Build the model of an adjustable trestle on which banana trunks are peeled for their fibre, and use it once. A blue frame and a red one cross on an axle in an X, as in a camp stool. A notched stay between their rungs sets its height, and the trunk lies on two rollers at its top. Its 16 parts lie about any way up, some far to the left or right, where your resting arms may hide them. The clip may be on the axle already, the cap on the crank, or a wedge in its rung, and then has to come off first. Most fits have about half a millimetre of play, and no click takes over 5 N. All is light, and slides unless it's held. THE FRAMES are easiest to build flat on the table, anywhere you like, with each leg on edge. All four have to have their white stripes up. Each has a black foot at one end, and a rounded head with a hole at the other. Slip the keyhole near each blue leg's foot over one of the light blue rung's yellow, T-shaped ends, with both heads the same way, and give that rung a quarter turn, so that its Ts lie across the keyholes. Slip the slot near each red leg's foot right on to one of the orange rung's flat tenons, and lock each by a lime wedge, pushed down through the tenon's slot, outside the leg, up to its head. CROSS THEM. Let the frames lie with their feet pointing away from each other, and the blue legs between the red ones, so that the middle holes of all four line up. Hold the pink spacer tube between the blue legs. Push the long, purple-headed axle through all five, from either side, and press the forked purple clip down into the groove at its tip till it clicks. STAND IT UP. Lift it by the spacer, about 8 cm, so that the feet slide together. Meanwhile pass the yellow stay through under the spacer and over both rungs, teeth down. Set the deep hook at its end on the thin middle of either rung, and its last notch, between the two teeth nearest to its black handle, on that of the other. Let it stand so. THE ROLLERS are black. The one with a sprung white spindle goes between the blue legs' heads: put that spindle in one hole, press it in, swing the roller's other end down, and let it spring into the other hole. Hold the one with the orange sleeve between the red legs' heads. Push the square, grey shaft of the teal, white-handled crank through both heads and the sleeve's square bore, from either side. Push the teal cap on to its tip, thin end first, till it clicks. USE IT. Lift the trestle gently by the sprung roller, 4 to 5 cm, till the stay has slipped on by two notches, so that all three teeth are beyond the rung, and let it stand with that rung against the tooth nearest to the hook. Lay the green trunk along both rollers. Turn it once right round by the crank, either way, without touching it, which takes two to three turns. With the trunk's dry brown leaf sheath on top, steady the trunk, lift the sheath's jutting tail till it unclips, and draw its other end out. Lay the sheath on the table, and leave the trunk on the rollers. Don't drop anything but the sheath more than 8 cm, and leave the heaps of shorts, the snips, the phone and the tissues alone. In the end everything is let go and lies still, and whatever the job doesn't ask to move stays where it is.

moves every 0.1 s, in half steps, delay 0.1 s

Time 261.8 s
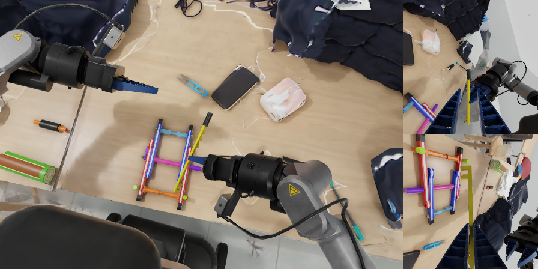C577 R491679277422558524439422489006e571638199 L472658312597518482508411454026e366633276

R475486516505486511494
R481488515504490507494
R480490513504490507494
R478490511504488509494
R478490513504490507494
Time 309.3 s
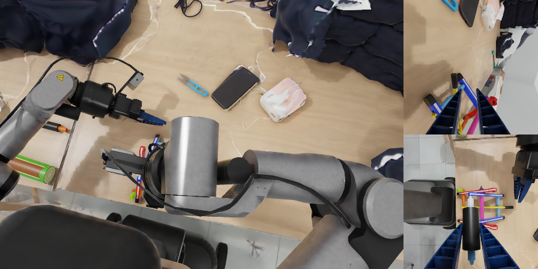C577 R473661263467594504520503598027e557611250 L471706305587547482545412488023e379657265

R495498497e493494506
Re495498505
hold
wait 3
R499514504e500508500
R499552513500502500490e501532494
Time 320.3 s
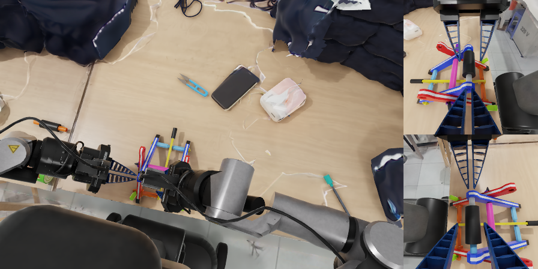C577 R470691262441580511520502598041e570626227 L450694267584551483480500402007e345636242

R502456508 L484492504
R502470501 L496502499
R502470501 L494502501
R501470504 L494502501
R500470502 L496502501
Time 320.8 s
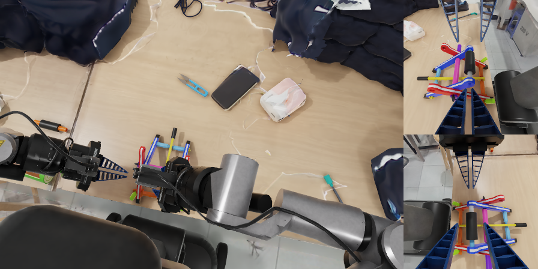C577 R470682262441580512520500598041e571619228 L448693267584552483480500402007e342631241

R500470502
R502478501
R503478503
R502474501
R500470502
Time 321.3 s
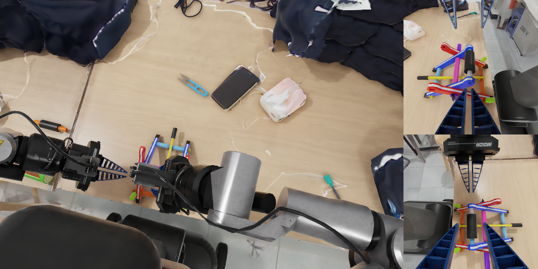C577 R470676262441580512520500598041e572615229 L448693267584552483480500402007e342631241

R500470502
R501470504
R501472504
R500472502
R502478501
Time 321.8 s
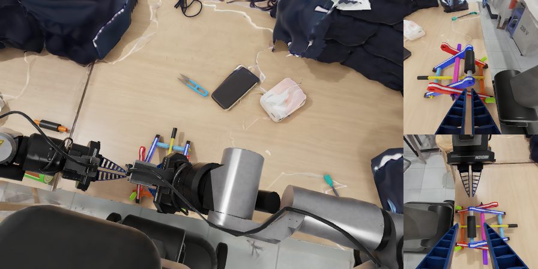C577 R470669262441580512520500598041e572611230 L448693267584552483480500402007e342631241

R502480501500500500493
R502480501500500500493
R501480504
R501484504
R500484502
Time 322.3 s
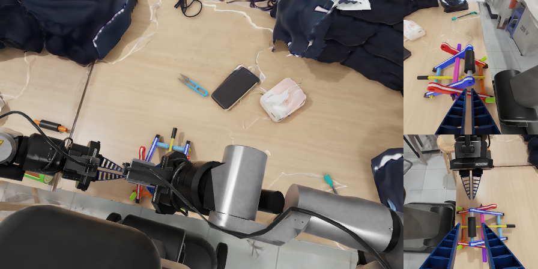C577 R470664262441580511520501598035e572608230 L448693267584552483480500402007e342631241

R502486501
R503488503
R502488501
R500488502
R501490504
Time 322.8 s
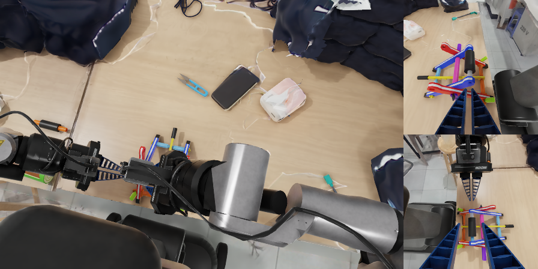C577 R470660262441580511520501598035e572606230 L448693267584552483480500402007e342631241

R502492501
R502490501
R503490503
R501490504
R501490504
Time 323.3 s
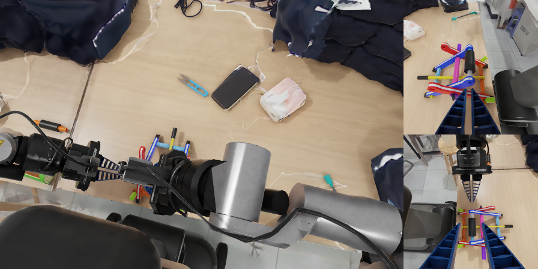C577 R470658262441580511519501598035e572605230 L448693267584552483480500402007e342631241

R501490504
R503490503
R503490503
R503494503
hold
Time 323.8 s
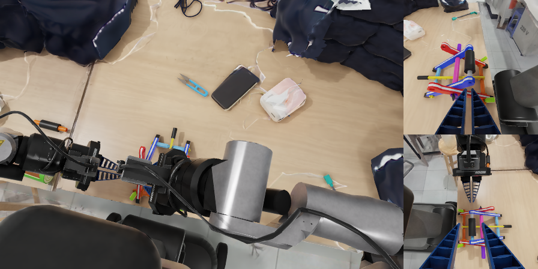C577 R470656262441580511519500598035e572604230 L448693267584552483480500402007e342631241

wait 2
R502502501498502500500e500502500
R504506499487510505500e504506493
R508512498472522511500e509514484
R512516499458534516500e512520473
R519518502448544522500e516524461
R525522509438554527500e517526451
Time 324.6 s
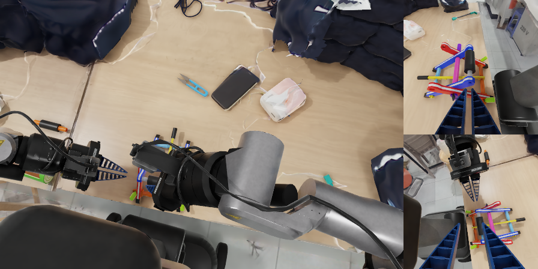C577 R472658262433574504539531587035e574607225 L448693267584552483480500402007e342631241

R535526517429564529500e518528445
R547530524423574532500e516524437
R563538535419582533500e517520430
R584552542417588532500e512514429
R610568548417594532500e510506428
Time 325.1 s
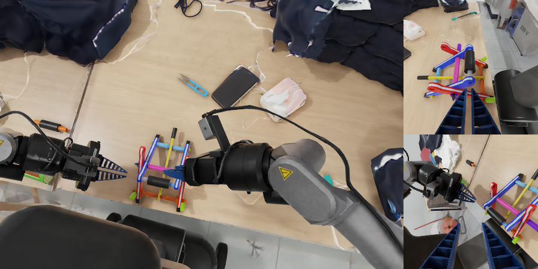C577 R483664268418556508557580519035e578612211 L448693267584552483480500402007e342631241

R637584542418600529500e508498426
R667602531420604525500e504490429
R691614509423604522500e502482436
R713624481427604515500e499476443
R728624449432602510500e496472449
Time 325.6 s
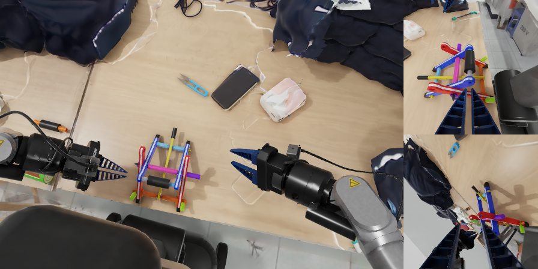C577 R524686277429553545504568426035e579610194 L448693267584552483480500402007e342631241

R734616419439600504500e496468458
R732602395446594498500e496466466
R721582373453586492500e496468472
R703560365458576489500e495470479
R678540364466566487500e495472487
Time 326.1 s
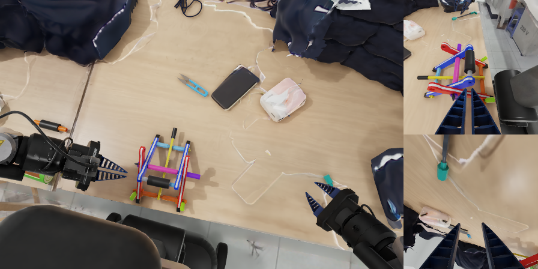C577 R587712252480581556430528434035e578602185 L448693267584552483480500402007e342631241

R650522377474556487500e496476493
R617512393479544488500e497482495
R583504417484532491500e497486497
R548500452490518494500e500492498
R520500479495506497500e500496500
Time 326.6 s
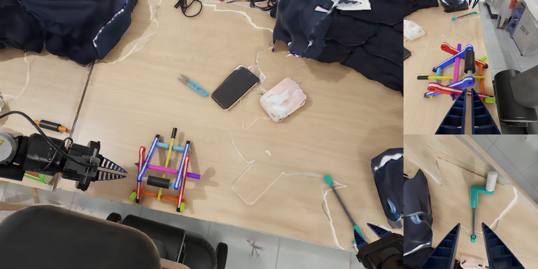C577 R614714230505589545413526458035e578597183 L448693267584552483480500402007e342631241

R504502493
R501502496
hold
R497502497
R497502497
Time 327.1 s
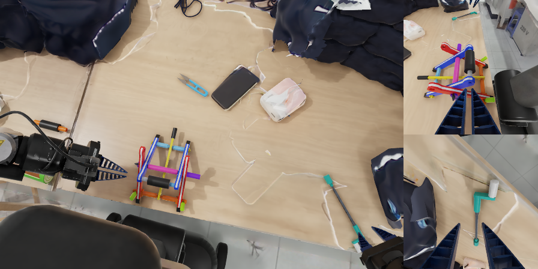C577 R615714229506589545413527458035e578597183 L448693267584552483480500402007e342631241

R499502496
hold
hold
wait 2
R500512500500500500490
R500524500500500500490
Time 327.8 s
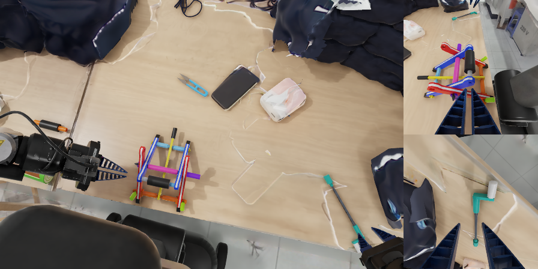C577 R615715229506590544413526458031e578598183 L448693267584552483480500402007e342631241

R500530502500500500494
R503528503
R503528503
R503528503
R501518504
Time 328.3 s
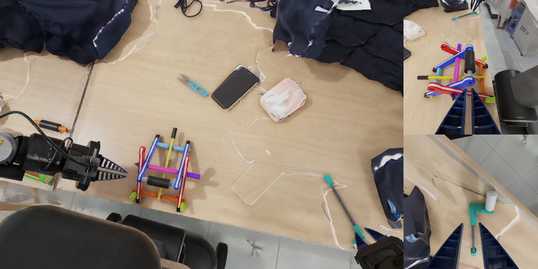C577 R615723228506590544413526458025e577605182 L448693267584552483480500402007e342631241

R501514504
R500518502
R498514500500500500488
R500506502502500500488
R502502500500500500480
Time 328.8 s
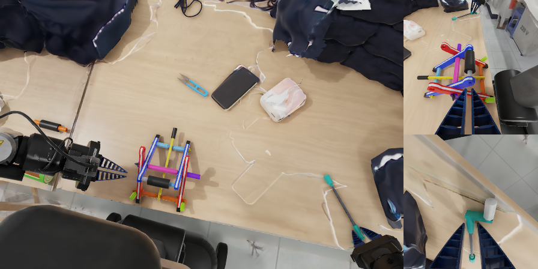C577 R615726229506590544413526458014e577609181 L448693267584552483480500402007e342631241

R500502500500500500485
R500500500500500500487
R500500500500500500487
R500500500500500500487
R500454500
R500408500
R505386497
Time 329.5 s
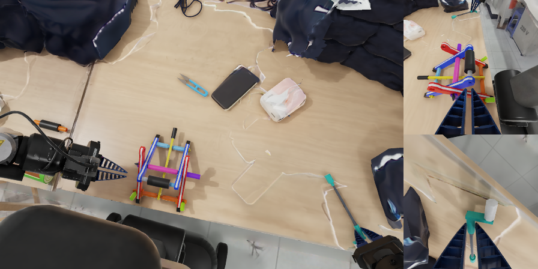C577 R615716230506589545413527459013e577601185 L448693267584552483480500402007e342631241

R498390492
R497394488
R499392486
R502436489
R503478497
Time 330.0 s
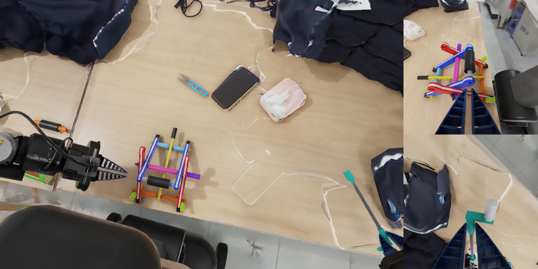C577 R615691229506590544413526458013e574577199 L448693267584552483480500402007e342631241

hold
hold
R499498504
R499498504
hold
hold
